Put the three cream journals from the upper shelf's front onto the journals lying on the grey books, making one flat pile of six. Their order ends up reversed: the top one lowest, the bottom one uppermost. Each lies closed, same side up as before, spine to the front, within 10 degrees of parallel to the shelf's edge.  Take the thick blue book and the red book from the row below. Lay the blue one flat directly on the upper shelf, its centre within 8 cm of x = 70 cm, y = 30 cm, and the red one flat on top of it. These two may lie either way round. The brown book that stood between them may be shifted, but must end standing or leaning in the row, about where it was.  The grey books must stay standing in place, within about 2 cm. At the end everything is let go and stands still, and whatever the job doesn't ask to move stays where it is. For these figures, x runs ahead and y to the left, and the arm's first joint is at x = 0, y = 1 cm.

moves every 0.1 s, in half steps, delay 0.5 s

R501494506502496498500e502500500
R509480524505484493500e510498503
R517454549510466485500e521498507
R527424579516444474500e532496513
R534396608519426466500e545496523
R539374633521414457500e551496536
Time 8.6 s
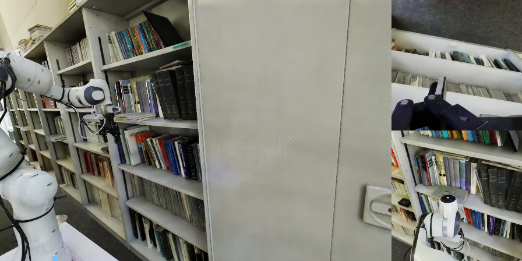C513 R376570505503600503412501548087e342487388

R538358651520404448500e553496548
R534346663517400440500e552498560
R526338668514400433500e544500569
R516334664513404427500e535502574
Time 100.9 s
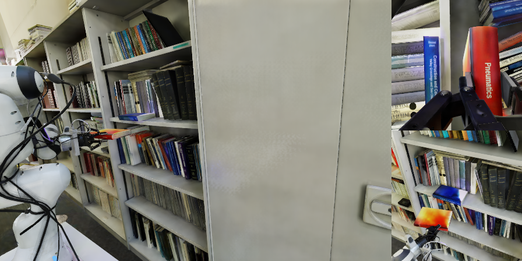C513 R363561523582505557496600497033e349487399

hold
hold
R499452496501510496490
R496406487501520492490
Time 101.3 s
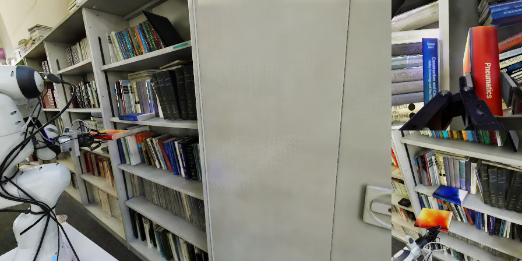C513 R363562522582505557497600496033e350487398

R492364483501530490490
R489342482503534492490
R491348491501534492490
R494360499501532494490
R512394526499526494490
R527422551499522496490
R550462586496514497490
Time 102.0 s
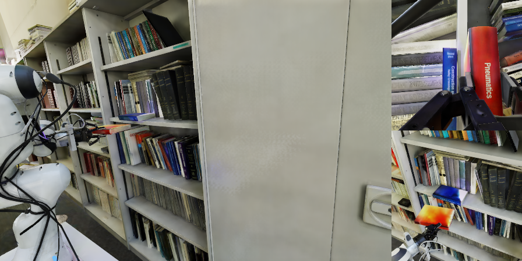C513 R364550519588500548501600498033e350487396

R570492616496510497490
R580514639497506495490
R582526654497500495490
R571532650497498495490
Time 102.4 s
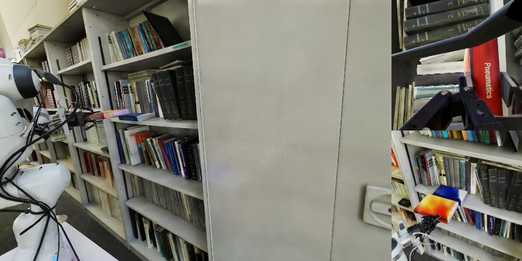C513 R365528517594496534504600500033e350487395

R559532644
R542532624
R530532608502496498490
R517532588504496503490
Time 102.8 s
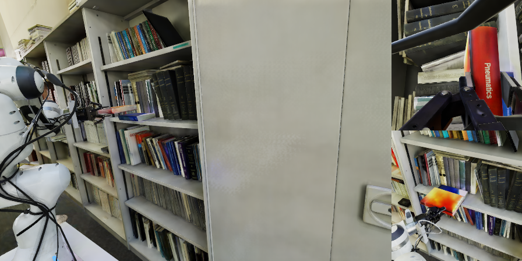C513 R376525526596497528503600500033e349487401

R510532570505496507490
R504524557505496505490
R499518544505496505490
R498514538506496503490
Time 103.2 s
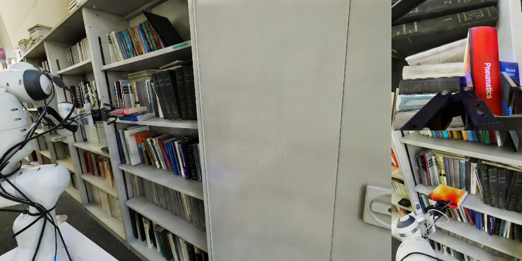C513 R386530540596498527503600498033e346489412

R499514534506496503490
R499514534504496503490
R499514534
R500512530
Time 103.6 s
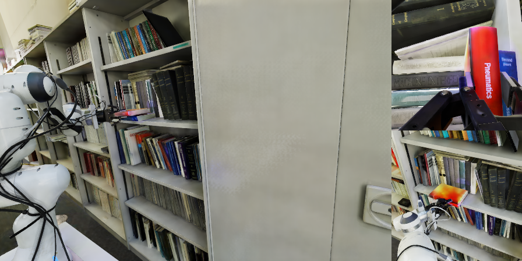C513 R388532546596499528502600498033e345491417

R499508522
R498506514
R497506508
R498506502
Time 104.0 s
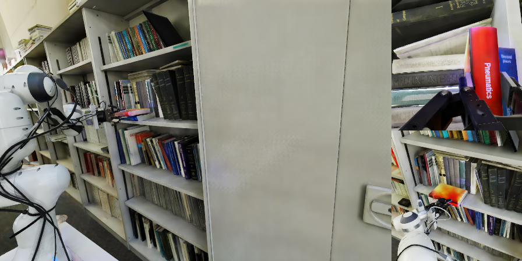C513 R388533547596499529501600499033e345491418

R498506498
R498504498
R498504498
R498506498500500500523
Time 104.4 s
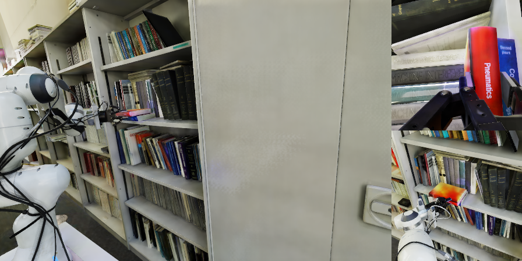C513 R388533550596500529500600500033e345492420

R498506498500500500523
R477508491500500500523
R456510483498500500516
R437510474496502499507
R430512465
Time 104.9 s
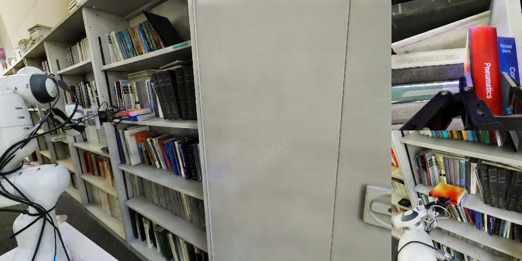C513 R388534551596499529500600500033e344492421

R441502473494490501500
R458492482493476503500
R475480488494464501500
R486468488494456501500
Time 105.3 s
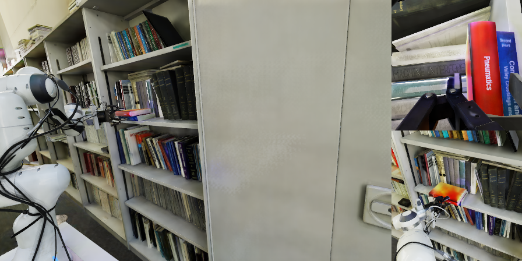C513 R384533551595499531501600502057e344492421

R494468487494456501500
R498472488492456501500
R513486496492468501500
R524500504492478499500
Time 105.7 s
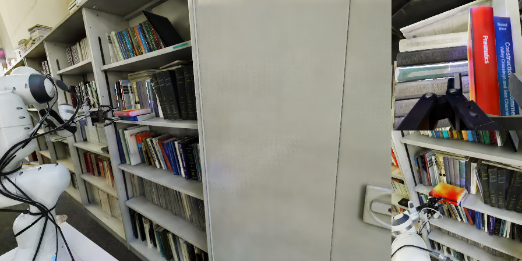C513 R374531552593498537501600503056e343491418

R531510511490490499500
R532516517492494499500
R529518521492498499500
R530516527492498499500
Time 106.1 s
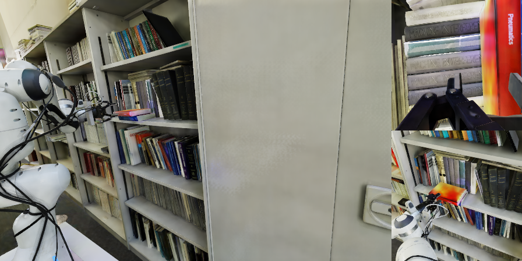C513 R372524555582498557500600504056e348488409

R535516534494500499500
R541516538494500499500
R534516531494502497500
R527516524494502497500
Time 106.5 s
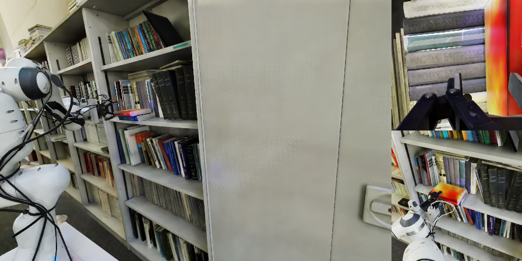C513 R375523557578498562500600503056e350488406

R496508489494502499500
R470500459
R446484429
R428472400494502499500
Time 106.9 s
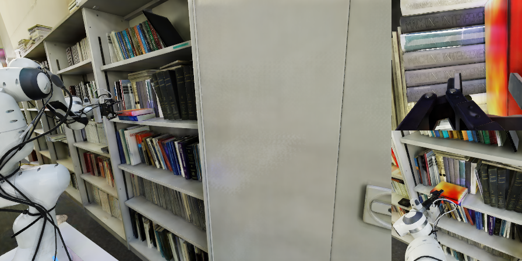C513 R378523560578499563499600503056e350488407

R421464377492502499500
R423460365490504499500
R453476392488504498500
R480494420488504498500
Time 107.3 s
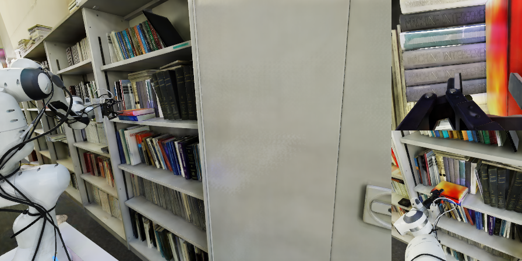C513 R377522560578498563500600503056e350488407

R503510450488504498500
R513520466488506498500
R510522471488506496500
R510520475488506496500
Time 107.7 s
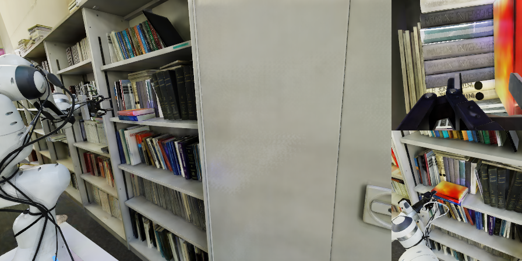C513 R364515549577497564499600505056e351487399

R508514477490504499500
R503506482494502499500
R502500488
R501498494
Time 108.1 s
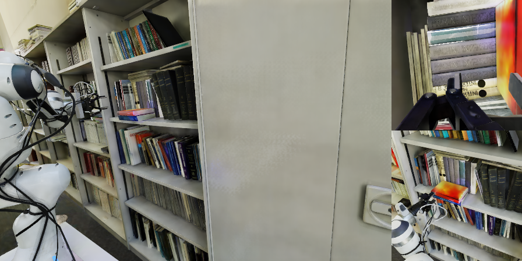C513 R362513544577498564499600505056e353487393

hold
hold
R501500504
R499500504
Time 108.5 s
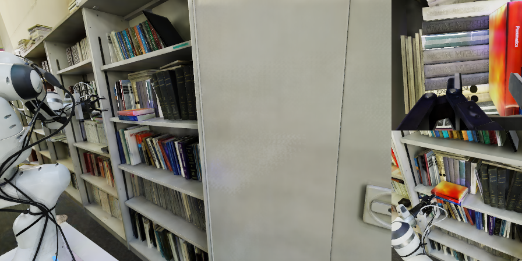C513 R363515541578500562500600500056e353487392

R499500506
R499500506
R499500506
R499500506
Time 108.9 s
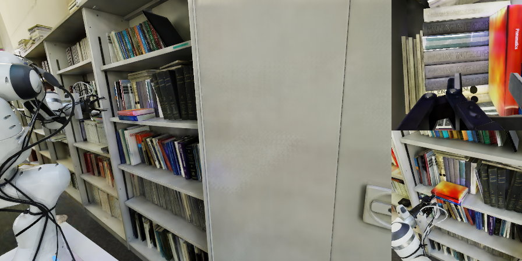C513 R363515540578500562500600500056e354487391

R499500506
R497500506
R497500506
R497500506
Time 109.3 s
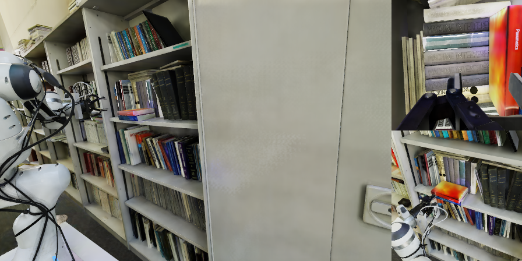C513 R363515540578500562500600500056e354487391

R499500506
R499500504
R499498504
R499498504
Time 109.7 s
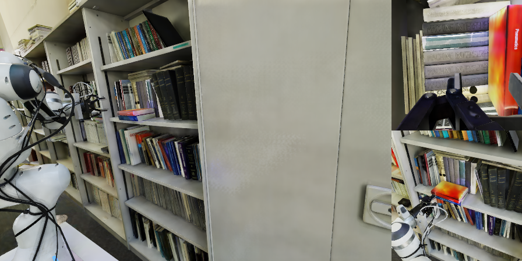C513 R363515541578500562500600500056e354487391

done
